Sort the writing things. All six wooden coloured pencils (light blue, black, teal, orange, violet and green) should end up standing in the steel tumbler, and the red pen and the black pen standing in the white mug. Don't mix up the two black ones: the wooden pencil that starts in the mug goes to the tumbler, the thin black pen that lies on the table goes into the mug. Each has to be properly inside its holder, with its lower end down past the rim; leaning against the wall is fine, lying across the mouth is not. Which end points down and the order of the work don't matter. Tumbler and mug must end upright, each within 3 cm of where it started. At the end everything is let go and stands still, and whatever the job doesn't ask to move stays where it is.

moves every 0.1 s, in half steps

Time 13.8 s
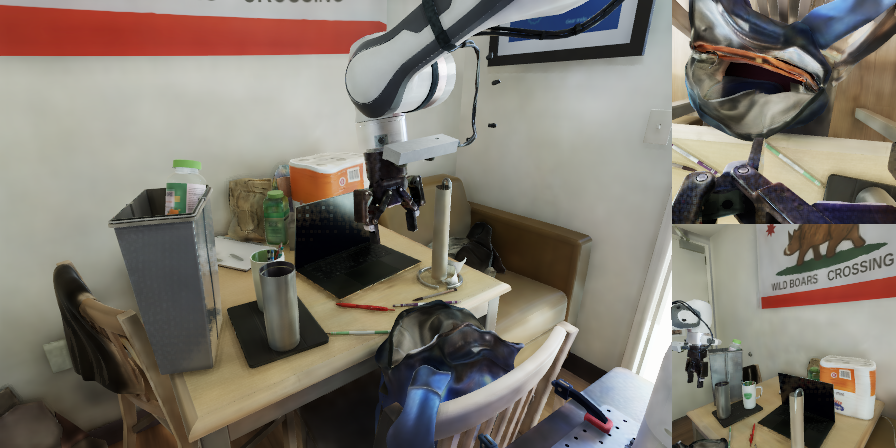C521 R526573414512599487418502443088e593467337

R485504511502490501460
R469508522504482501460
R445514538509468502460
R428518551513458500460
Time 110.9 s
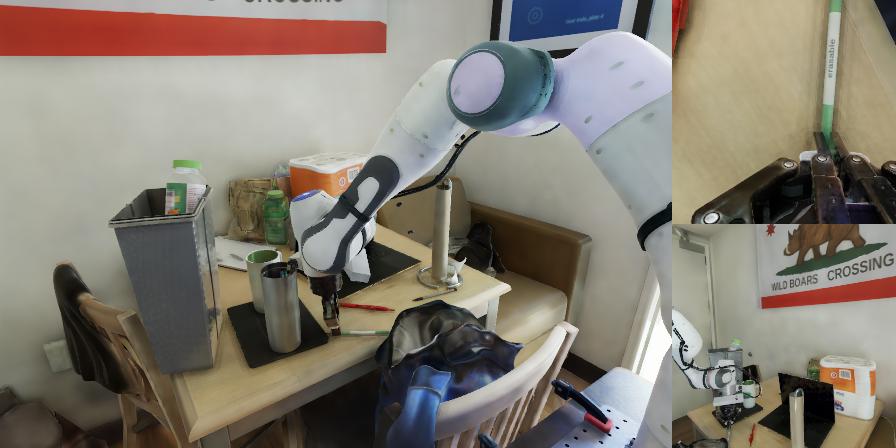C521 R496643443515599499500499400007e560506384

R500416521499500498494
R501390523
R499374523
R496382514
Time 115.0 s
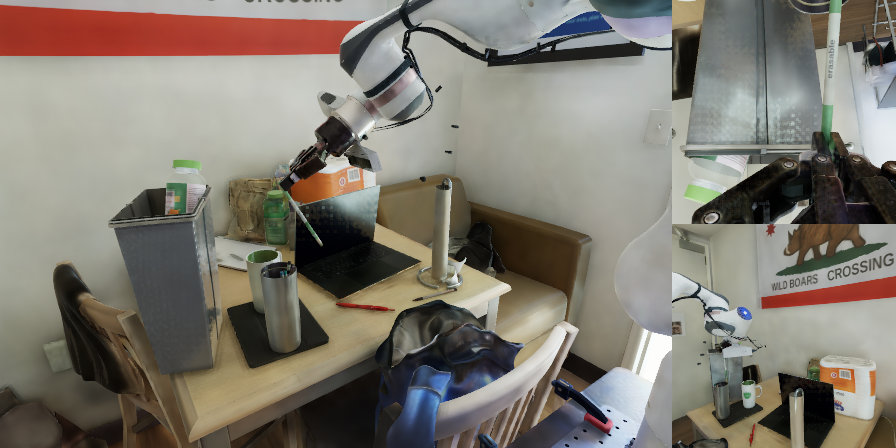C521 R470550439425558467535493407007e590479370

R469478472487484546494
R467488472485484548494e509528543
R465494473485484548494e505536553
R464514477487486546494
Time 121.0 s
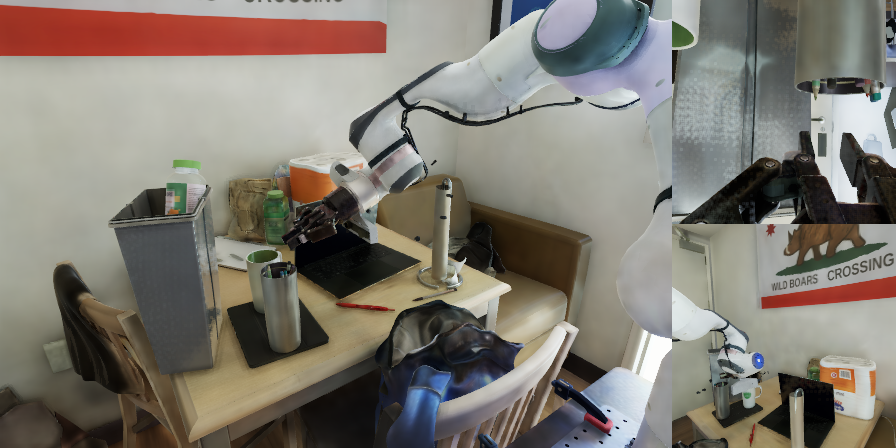C521 R472583441422545457548500412031e589494388

R574546530522504447512
R567548530522504447500
R566546530522504449500
R566546532522504449500
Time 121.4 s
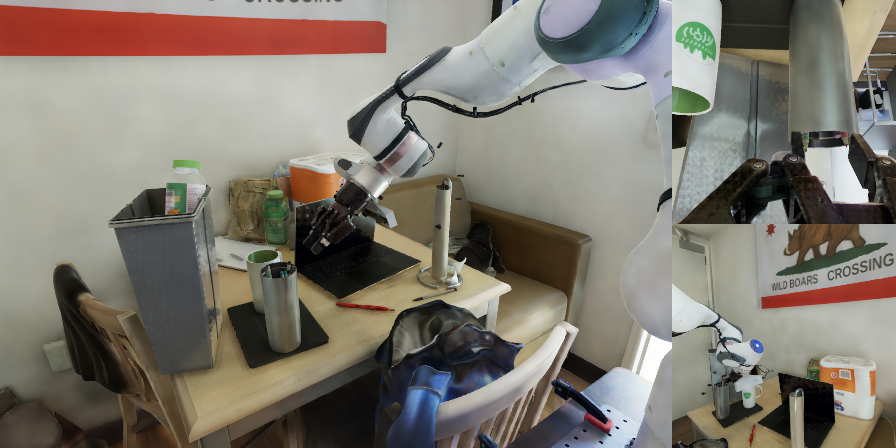C521 R484590446436568464547498412039e587489383

R568546532522504449500
R569546534523506451500
R568546532523506451500
R568548532523504451500
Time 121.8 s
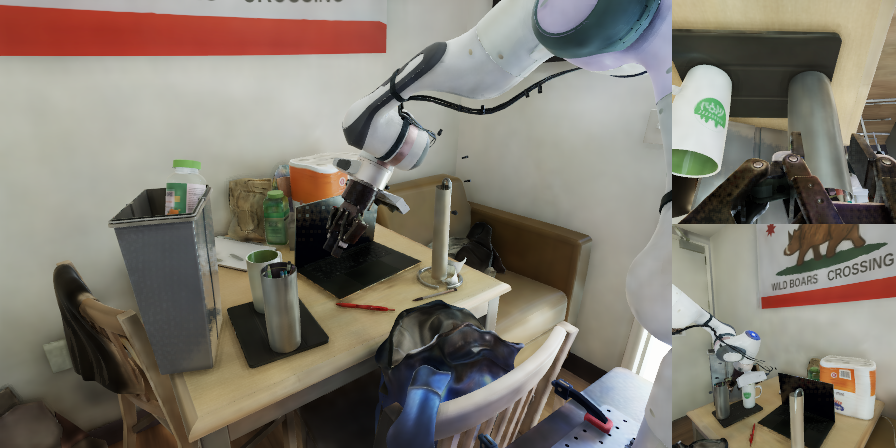C521 R495595452456586475545497411039e584486379

R566548530521504452500
R564550531521504452500
R564550533521504452500
R564552533523504451500
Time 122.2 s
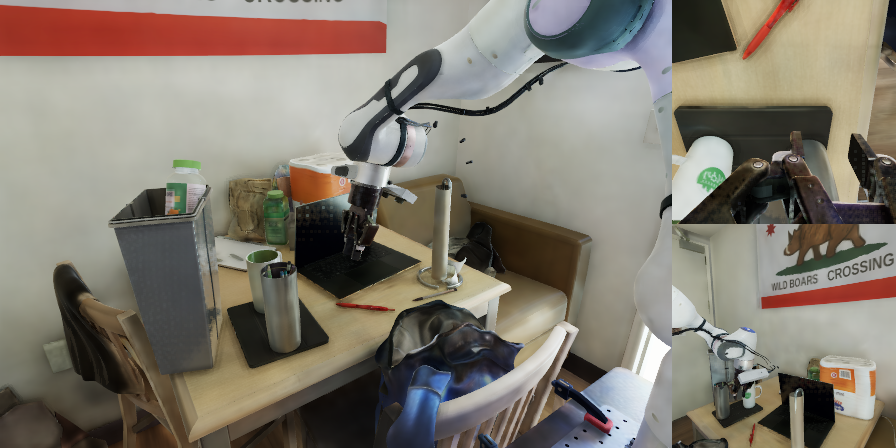C521 R507600458480597486543496410039e580486376

R562552533523504453500
R562552533523504453500
R560554534522502454500
R560556534522502454500
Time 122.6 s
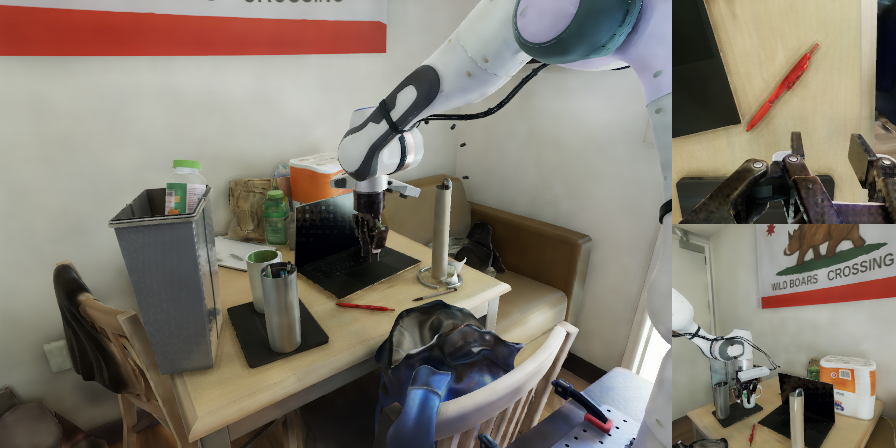C521 R519604464504600499541497409039e576486375

R560562534521502452500
R560566534519504451500
R562572533519504451500
R563572535519504451500
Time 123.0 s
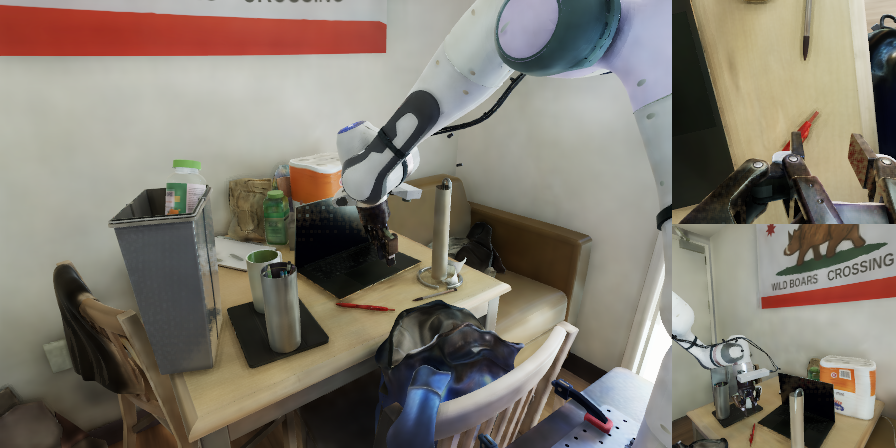C521 R531610469528595511539499408039e571489375

R562574538517502451500
R560576538517502451500
R556580540515504454500
R554584540516504456500
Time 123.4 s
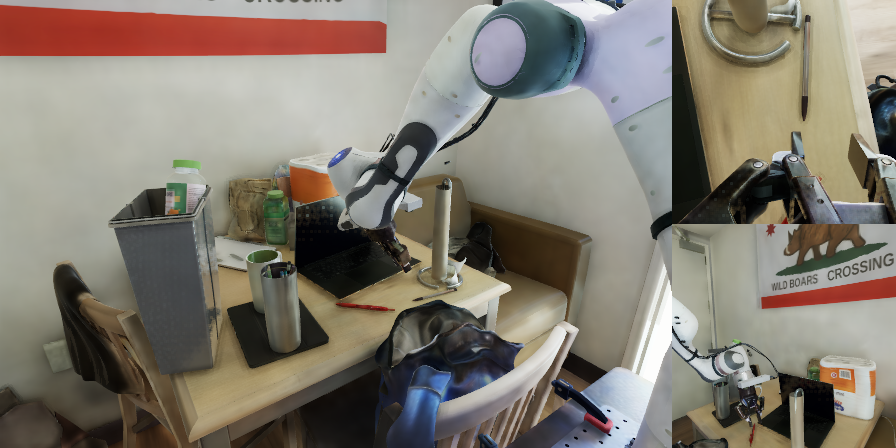C521 R542617474548586519538500407039e565494377

R549588539515502460500
R545590537512502465500
R529576527509502474500
R521572521506502479500
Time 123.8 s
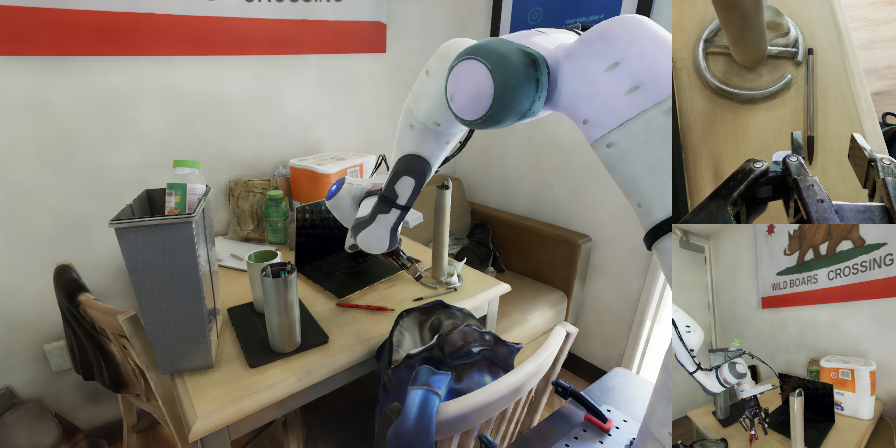C521 R550625478560576524537501407039e560502381

R515566516503500482500
R513562515504500484500
R512560511502500487500
R506554507501500489500
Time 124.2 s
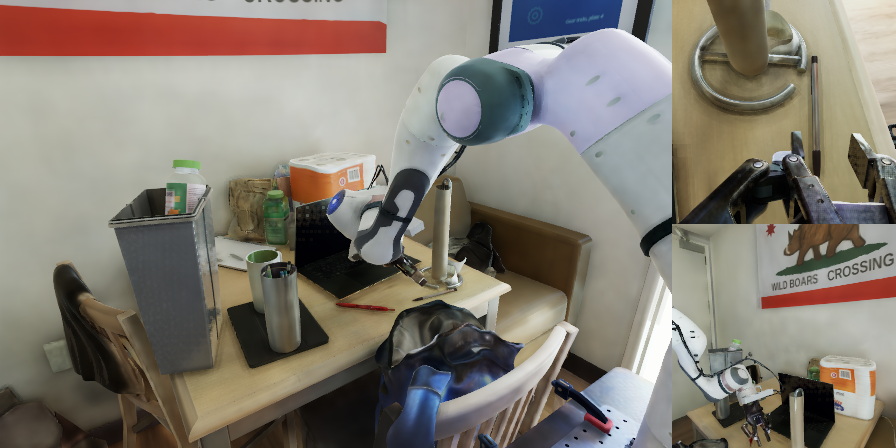C521 R553630480563573525536501407039e558506383

R502552506500500492500
R499550504500500492500
R499550502500500494500
R499552502500500494500
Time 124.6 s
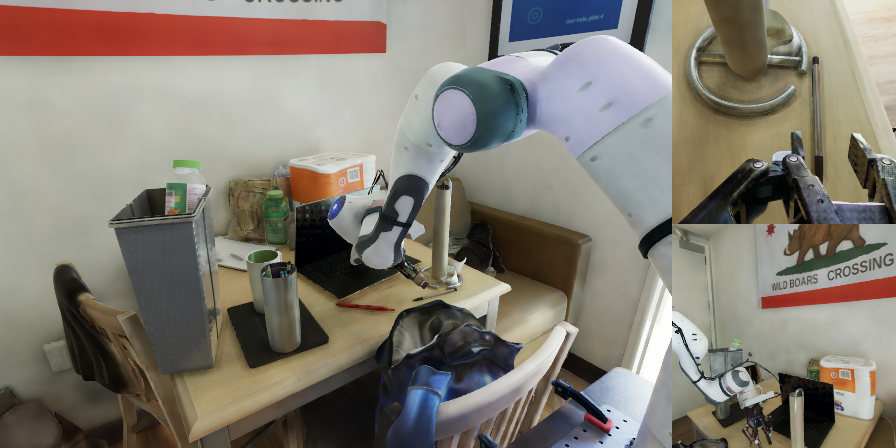C521 R555632481565572525536501407039e557508384

R499554502
R499554502
R496548501
R494544502
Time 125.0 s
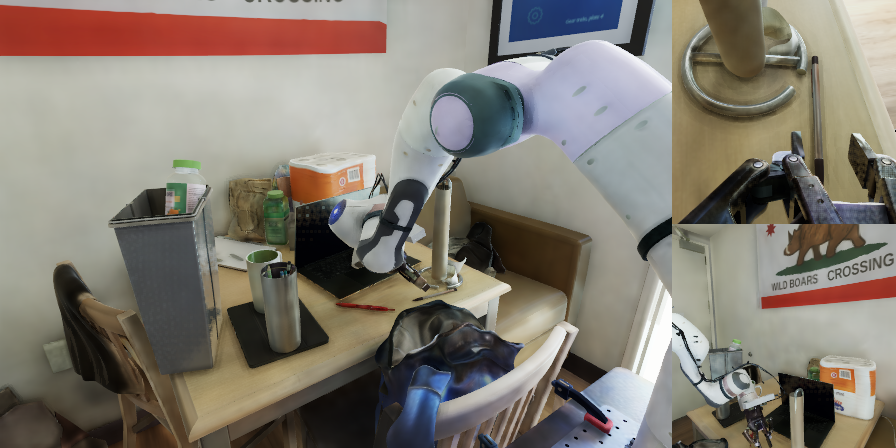C521 R556634481565571525536500407039e556510384

R492540500
R490538501
R490538501
R492540500
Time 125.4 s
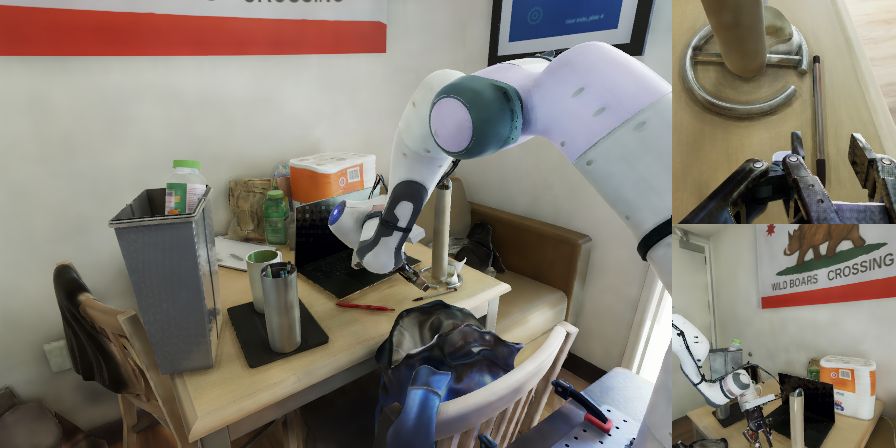C521 R556635481566571525536500407039e556511385

R491538498
R493530498
R494516500
R496502501
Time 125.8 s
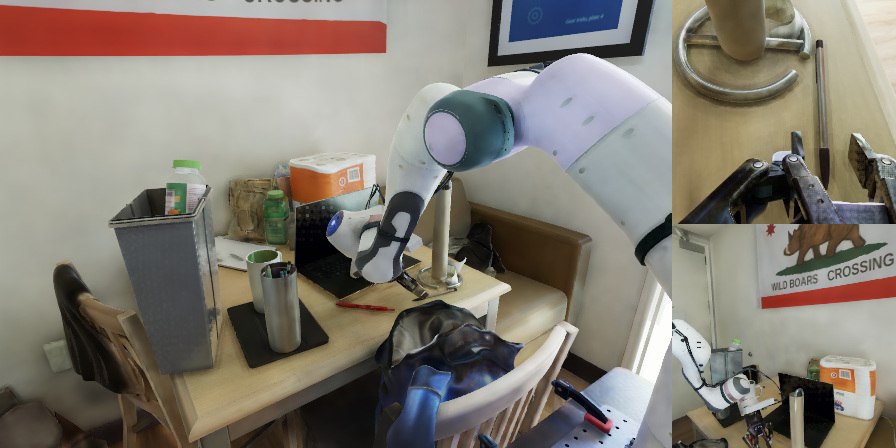C521 R555640481566570526536500407039e555514386

R498492501
R500490500
R503492497
R505494494
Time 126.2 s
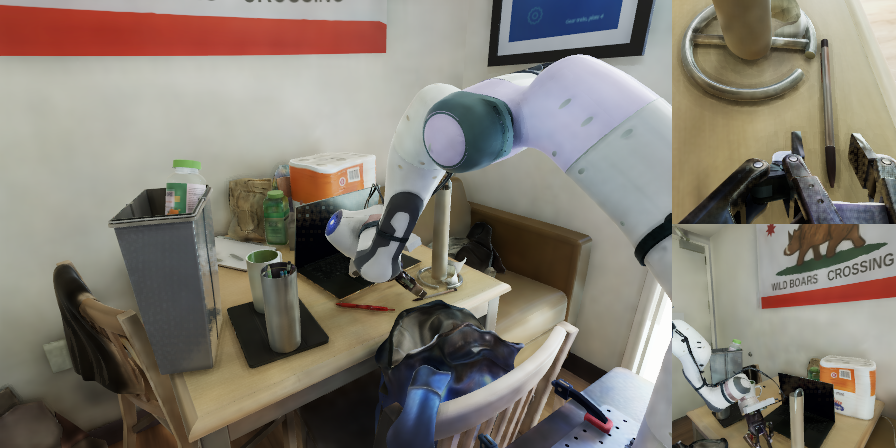C521 R554640482566570526537500407039e555515386

R505494494
R505494494
R505494494
R507496494
R504496493
R504498493
R502500493
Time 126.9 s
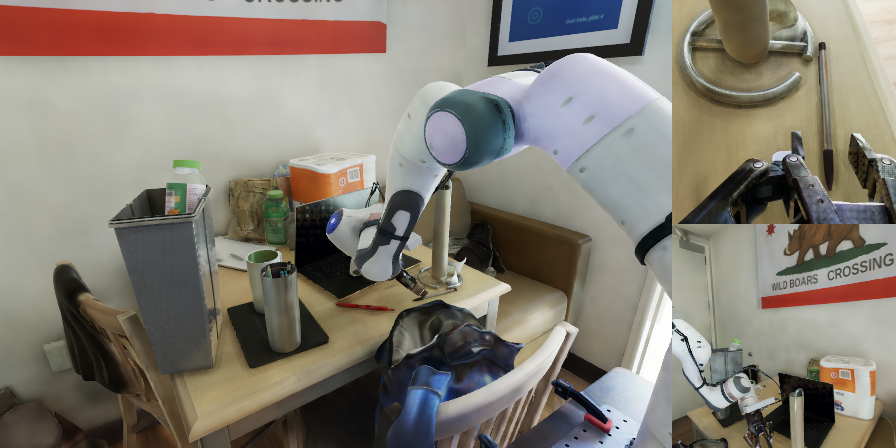C521 R555639482566570526536500407039e555514386

R501500496
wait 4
R501506502
R501512504
R502514506
R502520508
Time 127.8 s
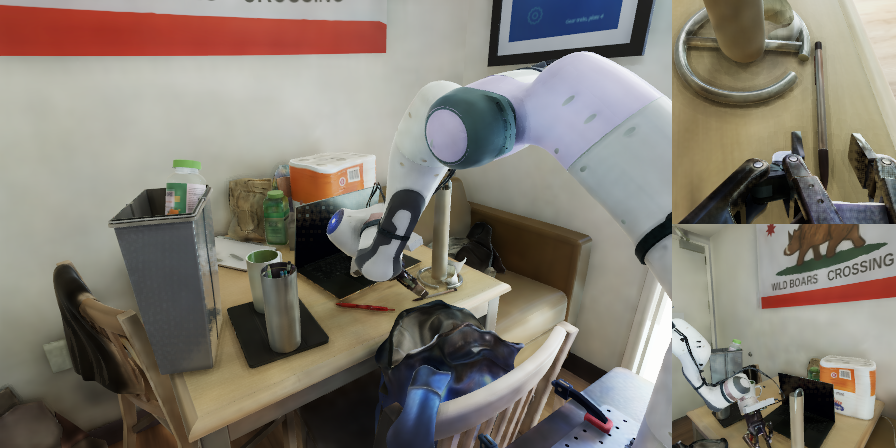C521 R555639481566571525536500407039e555514386

R500524508
R500530508
R498532509
R497534511
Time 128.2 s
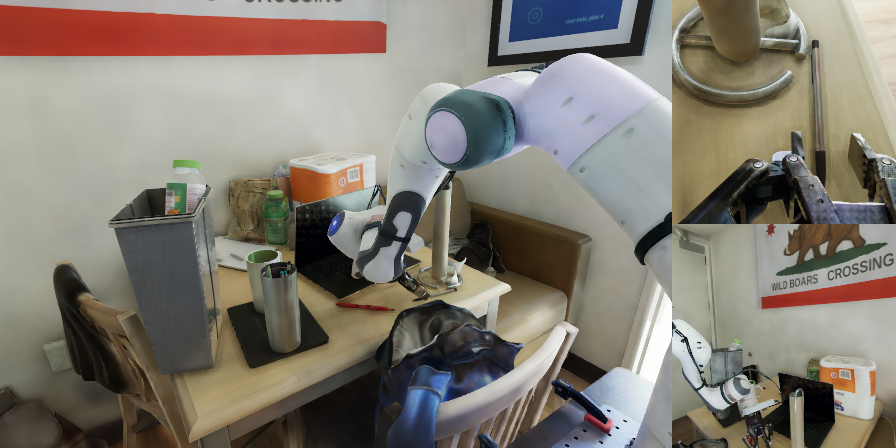C521 R556641480567571524536499407039e555514386

R494534514
R492534515
R491536517
R489536520
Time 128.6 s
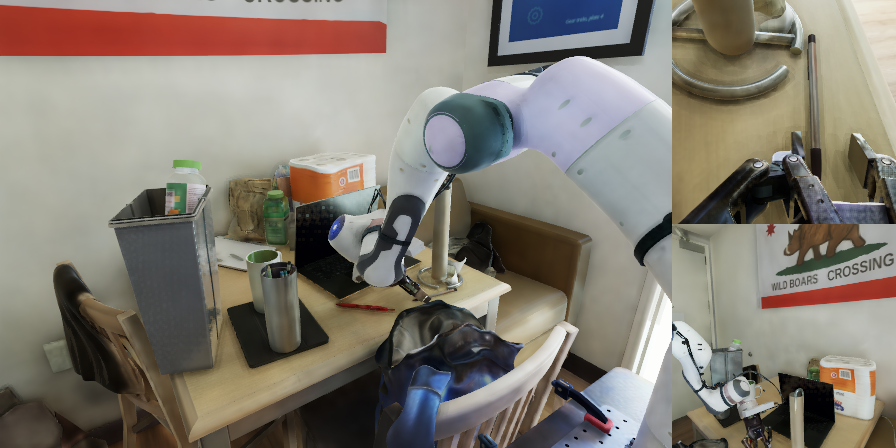C521 R557643479567570524536497407039e555515387

R490538522
R488538522
R488540522505498503500
R489546520
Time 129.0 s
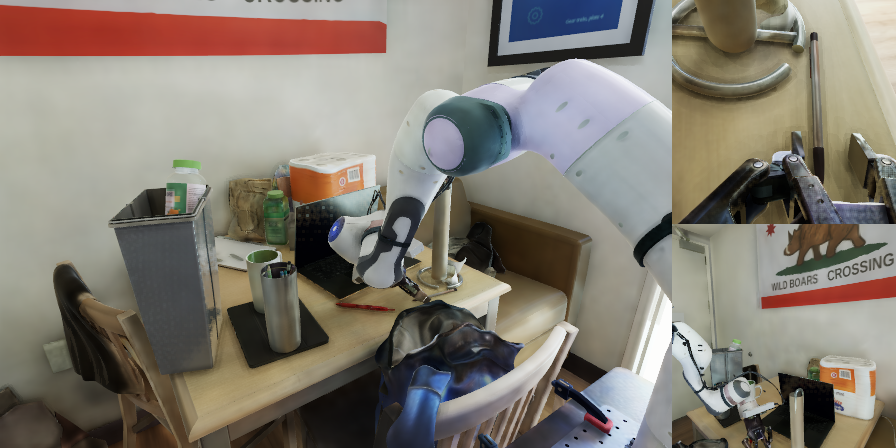C521 R556644480567570524536497407039e555516387

R500500500500500500500
hold
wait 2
R500500500500500500462
R500500500500500500462
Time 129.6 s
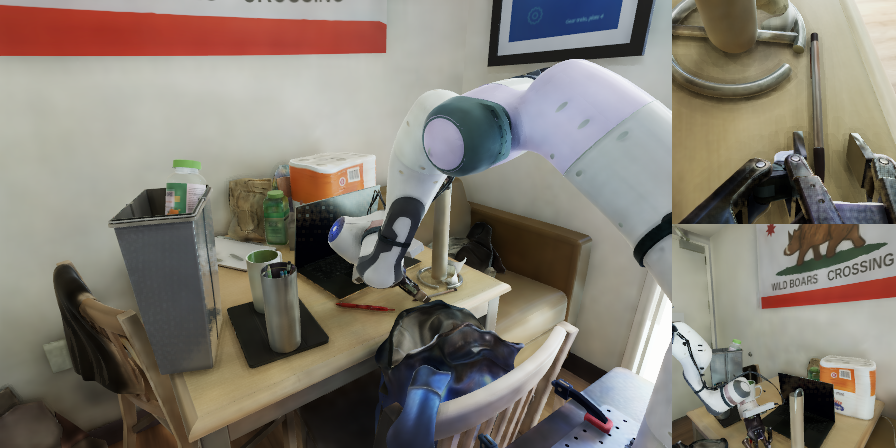C521 R556643480567570524536497407031e555516387

R500498500500500500464
R500498500500500500474
R500486500500500500484
R500472500500500500493
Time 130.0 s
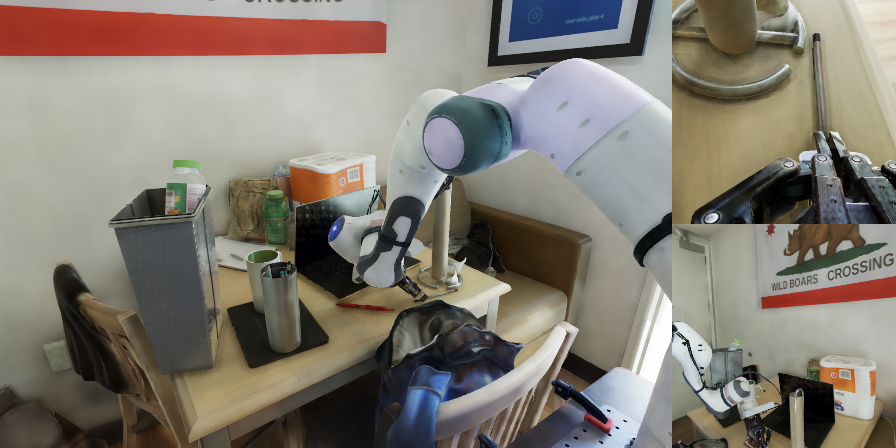C521 R556643480567570524536497407007e555515387

R500440500500500500494
R500414500500500500494
R499388498
R500372494
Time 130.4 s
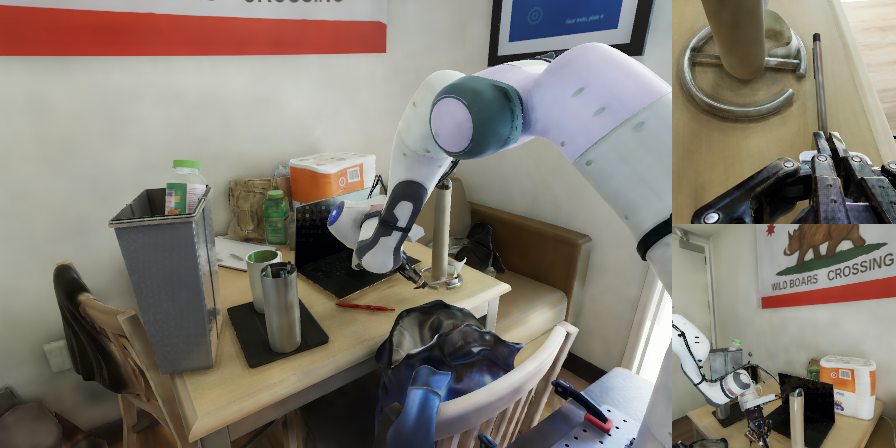C521 R556632481567570525536498407007e557509384

R501380489
R500396485
R500436485
R500470485
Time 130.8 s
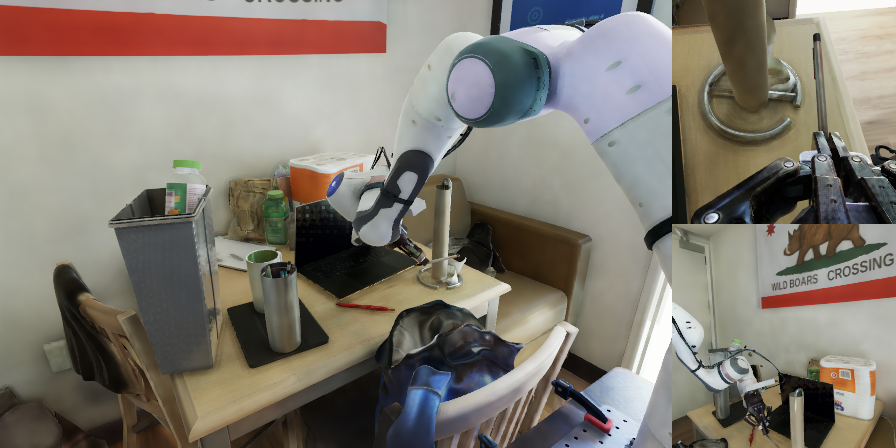C521 R556616481567570525537498407007e560500380

R500494487
R500504492
R498506494
R495502497
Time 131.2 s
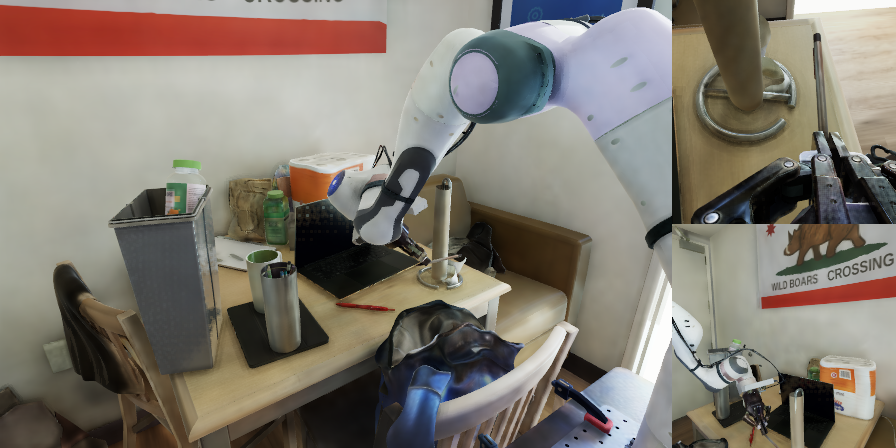C521 R557616480567570524537497407007e561499379

R496500499
hold
hold
R501502504
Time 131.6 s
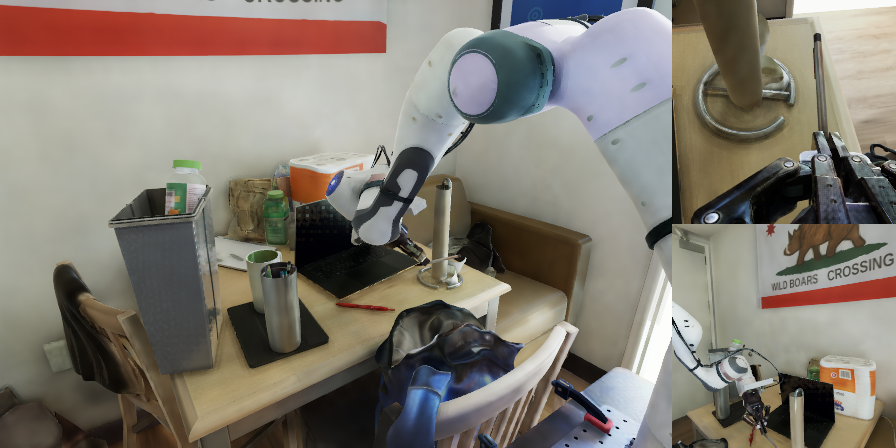C521 R556616479567570524536497407007e560499379

R501502504
R499502504
R499502504
R499502502
R499502502
R499502502
R499502502
R497502503
R497502503
R497500503
R499500502
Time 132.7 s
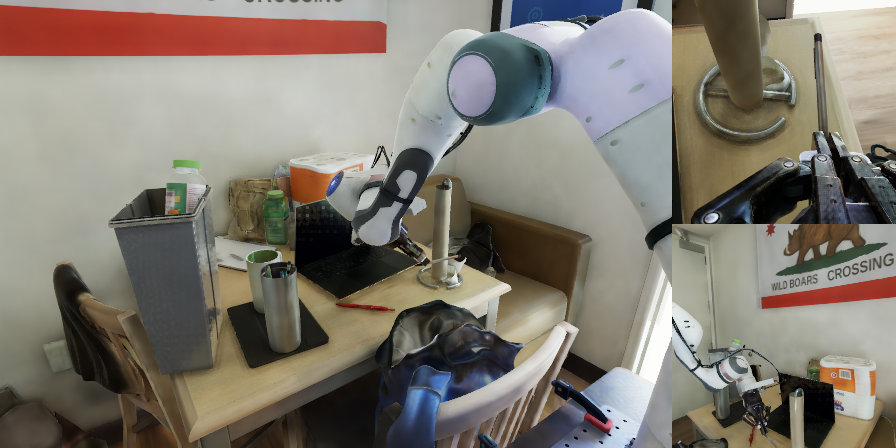C521 R556616480567570524536498407007e560500379

hold
hold
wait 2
R485490498499502504494
R470478497498502509494
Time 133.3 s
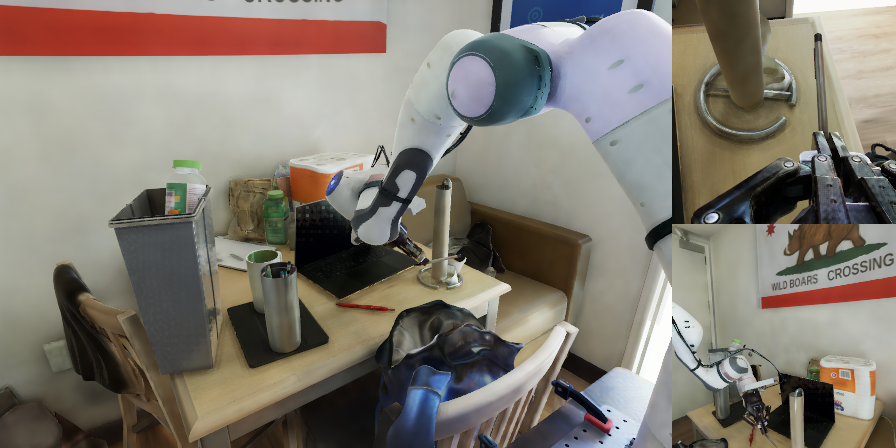C521 R555616480567571524536498407007e560499379

R438454494499504517494
R414432491497506524494
R392410487497508532494
R381394486498510534494
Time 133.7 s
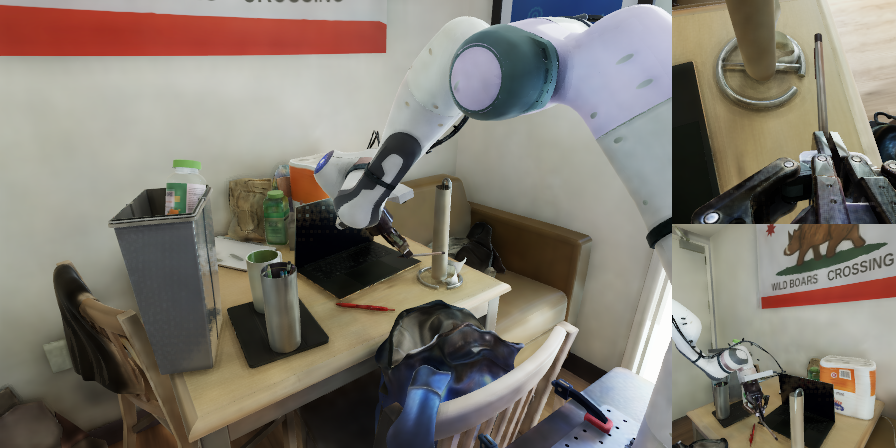C521 R542608479559578521532501405007e560498378

R379390486496510537494
R381392486496510537494
R384396489497510539494
R385400493497510539494
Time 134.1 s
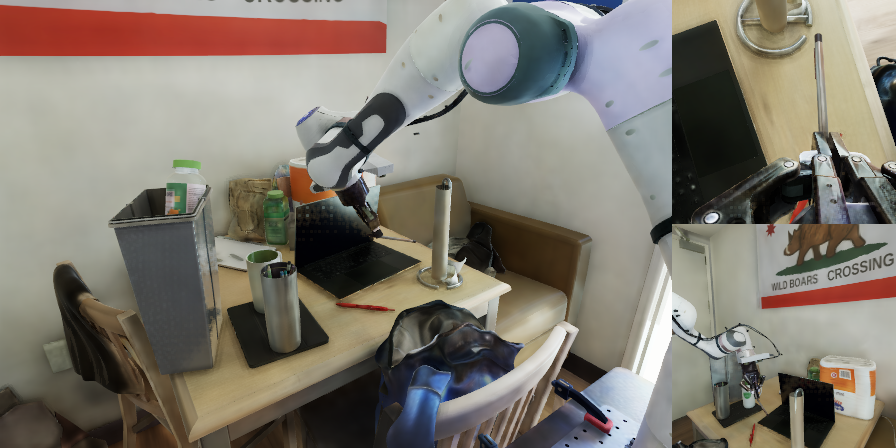C521 R522593477544588517527505404007e561494375

R386402495497510539494
R384402495497512539494
R391412497497512539494
R398422500497512539494
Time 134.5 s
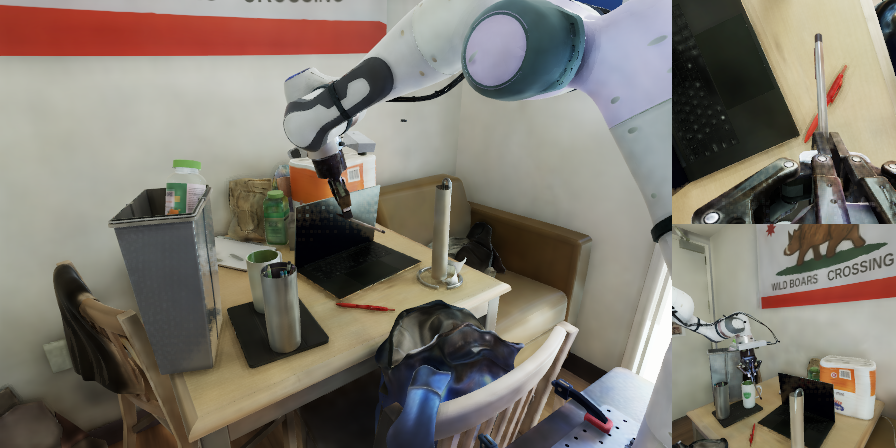C521 R503579475526596513522508403007e561494374

R409438504497514539494
R418448506497514539494
R421458507498516540494
R417462510498518542494
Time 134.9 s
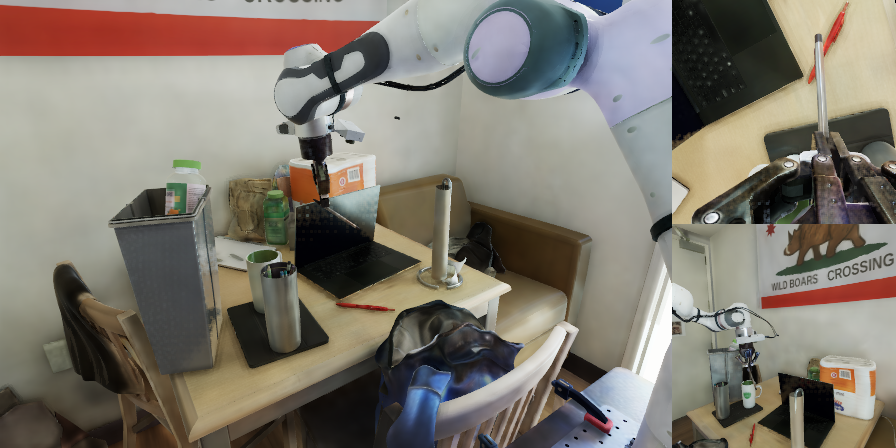C521 R489571472507599509516507402007e562494375

R412468514499520546494
R408470515500520548494
R408474515500522550494
R408478515501522552494
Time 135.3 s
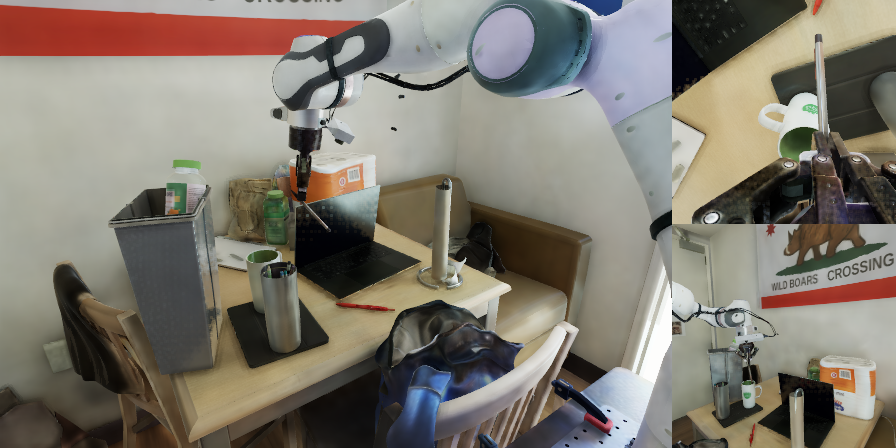C521 R475567472484599506507507401007e563494376

R412484514500522554494
R417490510500522554494
R425496508497524553494
R430500504497522553494
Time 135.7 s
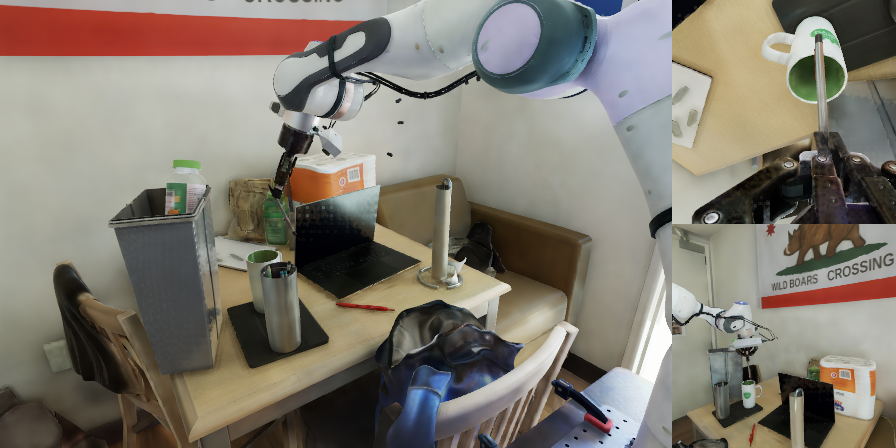C521 R460565472458591506496505400007e565494377

R437514505499520551494
R441528505500518548494
R460550506501516537494
R475564508502512527494
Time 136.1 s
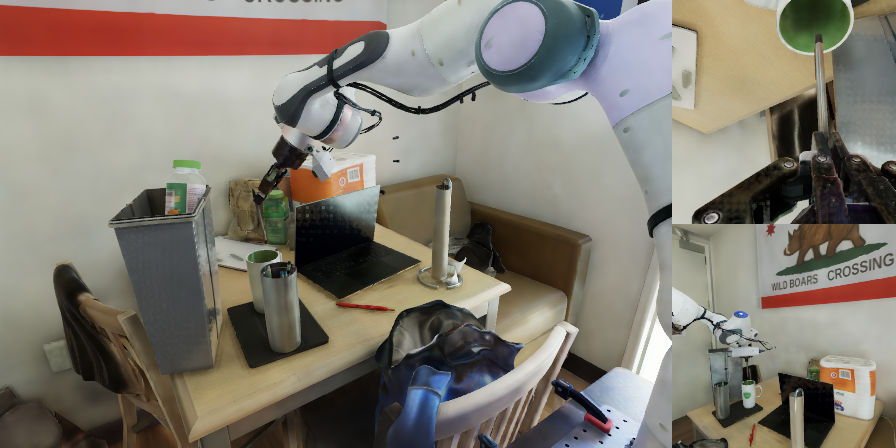C521 R449570471439579507488500401007e565495379

R495576510505510515494
R505578511504508507494
R510582512506506505494
R512584511507504502494
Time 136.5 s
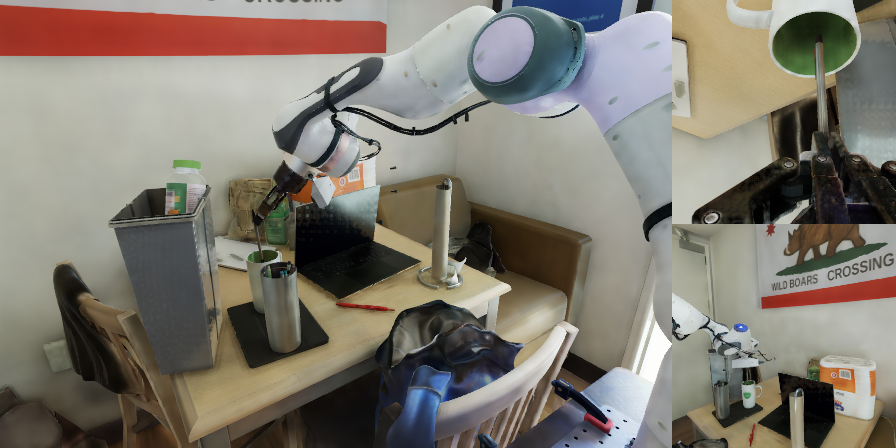C521 R448583471436576508486499401007e564500382

R512586511507504502494
R512582511507504502494
R510558512507504502494
R510548512507504502494
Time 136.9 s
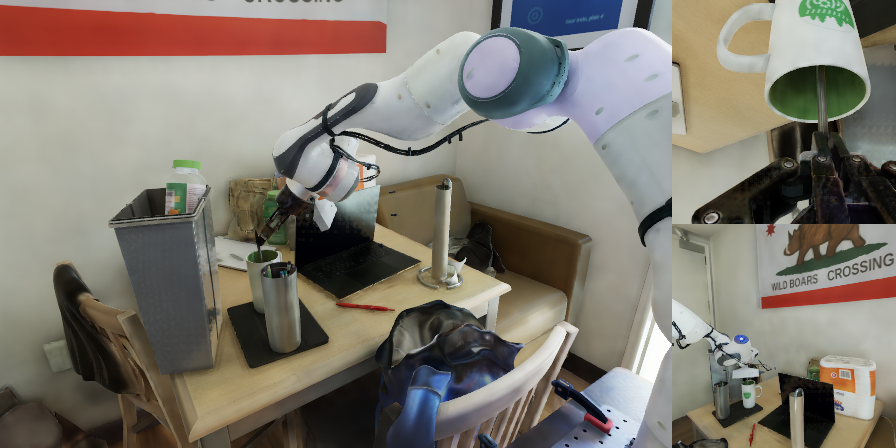C521 R448596470436577508486499401007e563505386

R510538514505504503494
R510532514505504503494
R510528514505504503494
R508520514507504502494
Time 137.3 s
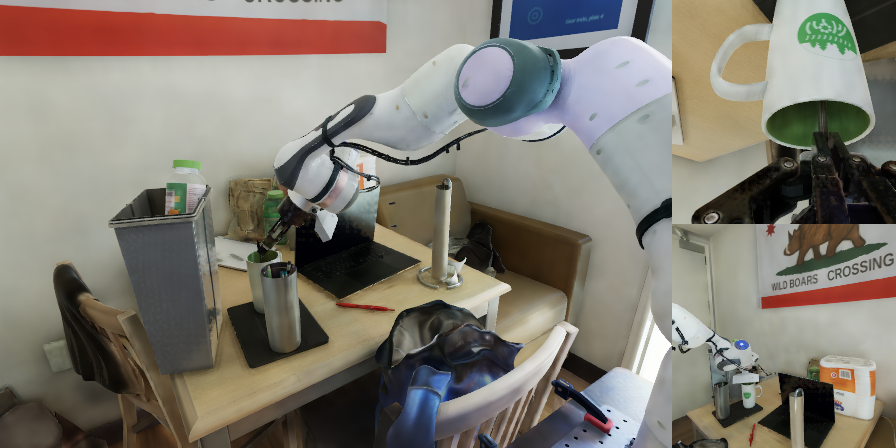C521 R449602470436577507487498401007e563507387

R507514515507504502494
R507512515507504502494
R505510515507504502494
R505510515507504502494
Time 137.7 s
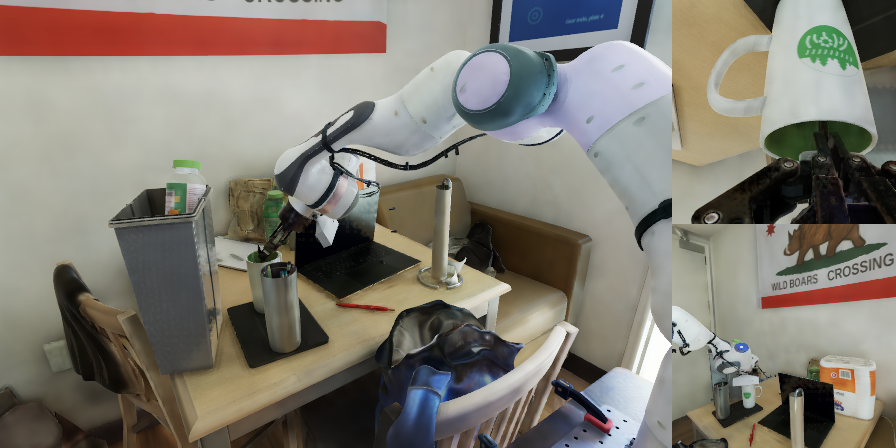C521 R449605470436577508487499401007e562509388

R505512515507504502494
R505506515507504504494
R505502517507504504518
R505498517505504503518
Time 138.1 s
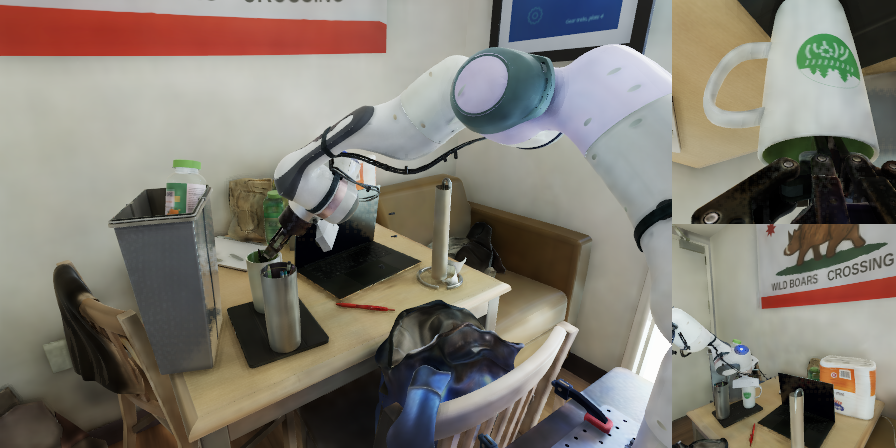C521 R449608470436577508487499401012e562510389

R505494517505506503517
R505492517505504503508
R505490515505504503500
R505492515505504503500
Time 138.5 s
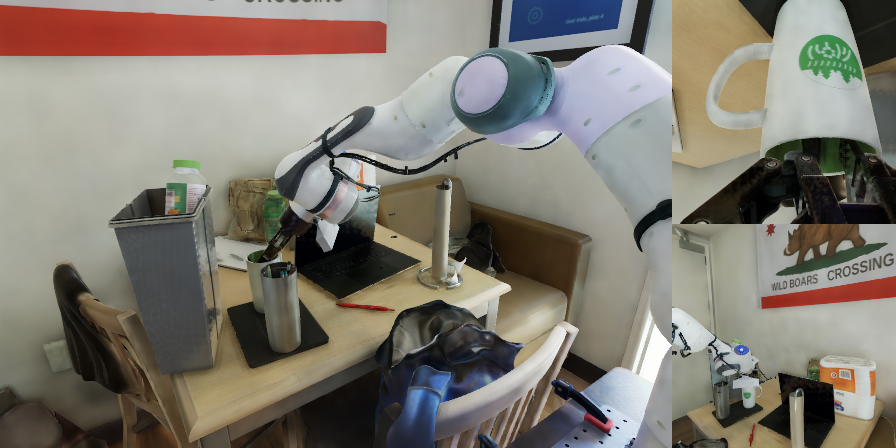C521 R449608471436576508486499401025e562510389

R504494513505504503500
R502496508
hold
hold
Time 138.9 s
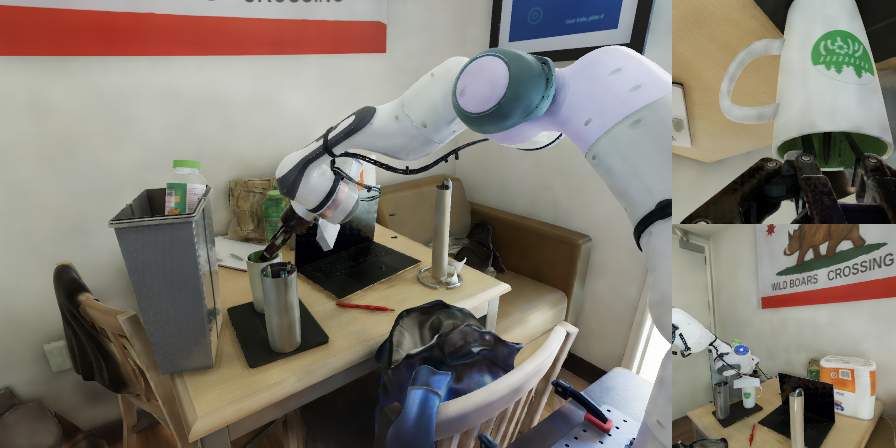C521 R450607472435575511485501401025e563510389

R503502497
R503502497
R503502497
R503500497
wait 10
R504474499
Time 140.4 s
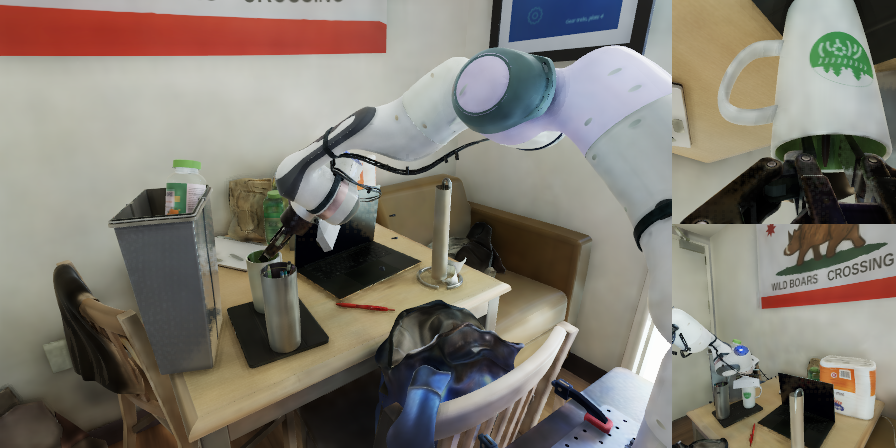C521 R450607472435575511485501401025e563510389

R504448499
R526440496499500496500
R550442493496502495500
R574478488493502492500
